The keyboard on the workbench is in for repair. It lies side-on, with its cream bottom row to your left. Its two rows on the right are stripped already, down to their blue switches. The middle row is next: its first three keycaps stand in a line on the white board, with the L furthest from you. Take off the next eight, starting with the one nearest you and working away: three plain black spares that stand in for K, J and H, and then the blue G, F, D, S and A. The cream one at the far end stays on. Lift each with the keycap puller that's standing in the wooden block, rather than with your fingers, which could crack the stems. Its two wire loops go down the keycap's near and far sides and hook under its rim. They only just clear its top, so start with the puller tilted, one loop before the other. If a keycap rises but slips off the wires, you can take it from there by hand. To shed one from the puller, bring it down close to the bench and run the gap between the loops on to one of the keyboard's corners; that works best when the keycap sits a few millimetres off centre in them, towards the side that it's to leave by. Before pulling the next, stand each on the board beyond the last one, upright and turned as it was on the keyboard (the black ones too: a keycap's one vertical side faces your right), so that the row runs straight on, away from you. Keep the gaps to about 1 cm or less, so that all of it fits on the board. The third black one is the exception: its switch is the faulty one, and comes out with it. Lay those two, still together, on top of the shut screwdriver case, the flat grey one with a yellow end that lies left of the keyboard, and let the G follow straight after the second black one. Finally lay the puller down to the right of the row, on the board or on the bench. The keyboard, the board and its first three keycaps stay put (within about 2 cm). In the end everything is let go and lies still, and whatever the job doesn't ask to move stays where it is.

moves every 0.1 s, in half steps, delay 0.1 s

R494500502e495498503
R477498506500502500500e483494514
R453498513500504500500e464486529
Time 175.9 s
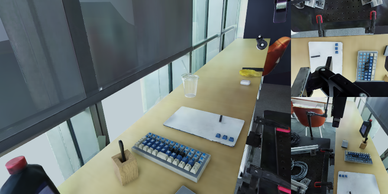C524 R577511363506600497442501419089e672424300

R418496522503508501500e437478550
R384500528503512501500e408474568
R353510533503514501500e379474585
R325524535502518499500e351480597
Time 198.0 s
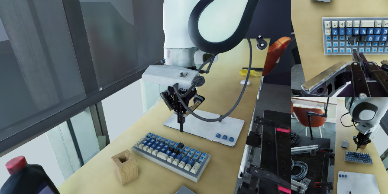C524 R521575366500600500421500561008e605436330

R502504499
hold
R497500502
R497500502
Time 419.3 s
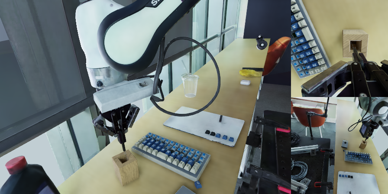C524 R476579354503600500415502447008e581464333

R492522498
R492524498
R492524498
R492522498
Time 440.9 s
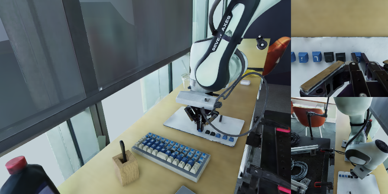C524 R546610403501600500419500559013e595455351

R495498503
hold
hold
hold
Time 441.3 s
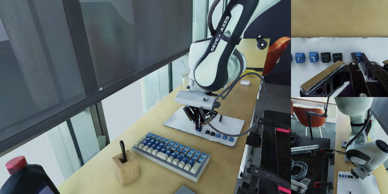C524 R545609403500600500419500559013e595455351

hold
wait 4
R502500499498500501514
R502500499498500501509
R502498499500500500509
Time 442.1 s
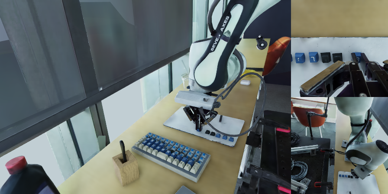C524 R545610403500600500420500559020e595455352

hold
hold
hold
hold
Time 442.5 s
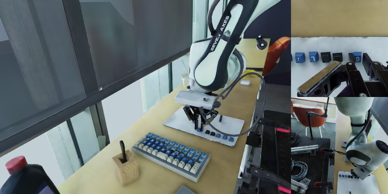C524 R545610404500600500420500559022e595455352

hold
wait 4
R504496499
R504494499
R507486500
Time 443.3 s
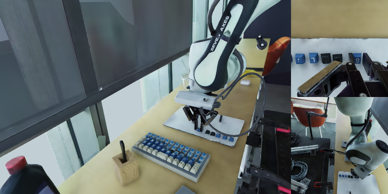C524 R545610403500600500419500559022e595455352

R506478498
R506472498
R508472497
R503476501
R496480505
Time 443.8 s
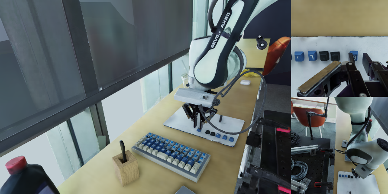C524 R544607404499600501419499559022e596454351

R485488513
R471496522
R466506528
R465516531
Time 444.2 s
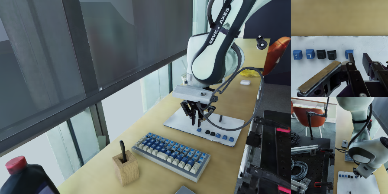C524 R542605405499600500419499559022e596453351

R472530526
R481540522
R490542514
R495538511
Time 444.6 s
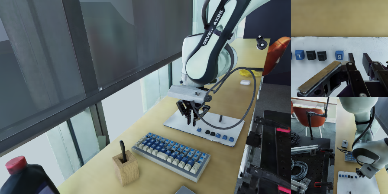C524 R539606407499600500419499559022e595456352

R502528506
R504520502
R507512500
R511510498
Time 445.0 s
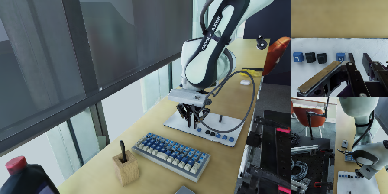C524 R539609407500600500419500558022e593458352

R515508494
R519506492
R517504493
R513502494
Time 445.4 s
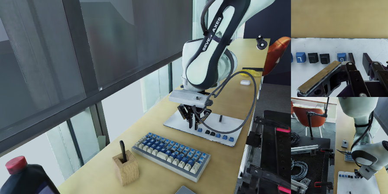C524 R541610406501600499419501559022e593458352

R509498496
R506498498
R506496498
R504496499
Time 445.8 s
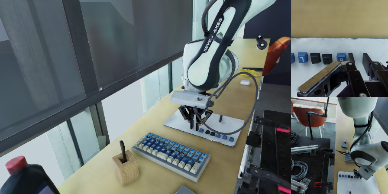C524 R542610406501600499419501559022e594458352

R504496499
R503496498
R503496498
hold
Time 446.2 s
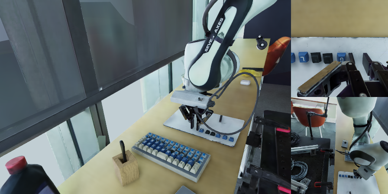C524 R542610406500600500419500559022e594457352

hold
hold
hold
hold
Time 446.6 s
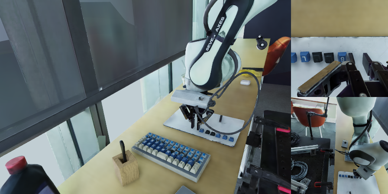C524 R542609406500600500420500560022e594457352

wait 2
R497496502500500500506
R496488505500500500506
R496474505500500500505
R496462505
R499448503
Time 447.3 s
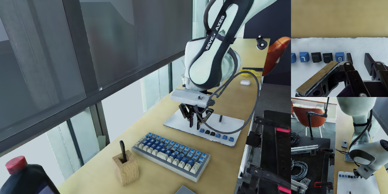C524 R541607406499600501420498560028e595455351

R504438499
R498446487497492495500
R491456477497486495500
R472464459497474495500
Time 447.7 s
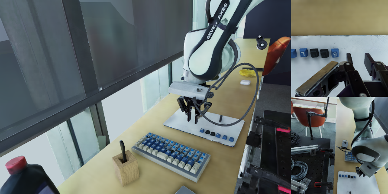C524 R539601407497600501419497559028e597452350

R456468446498464494500
R458474449497466495500
R452472448497462495500
R446468450497458495500
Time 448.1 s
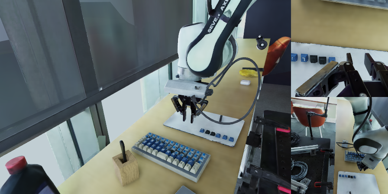C524 R533596400498600501412497547028e597449346

R453470459497462495500
R446468460498460494500
R441468456498458494500
R448472463498462494500
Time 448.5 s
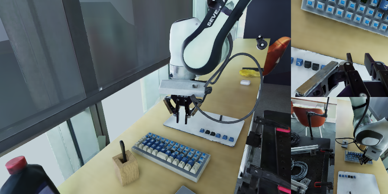C524 R525592392498600501405498531028e597448343

R443472459497460495500
R439470457498458494500
R446474464498462494500
R441472460498462494500
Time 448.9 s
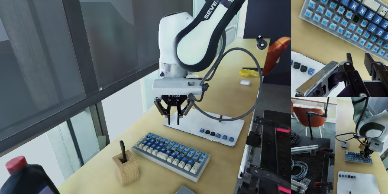C524 R516588385498600501401498513028e596447341

R439472457498458494500
R446476464498462494500
R442474462499460496500
R437474458499458496500
